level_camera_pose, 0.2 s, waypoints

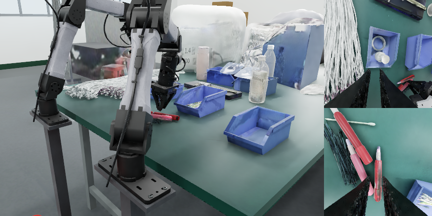R -1 313 909, -16 99 7, 53 3 85, 27. L -64 200 1189, 43 90 2, 68 -31 -67, 21. Camera 357, 0 33 94, 100 0 0
R500578477484599507553503585027 L484550547543590502568469433021

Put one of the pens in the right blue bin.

R500584478485598509555500584028 L484550547543590502568469434022
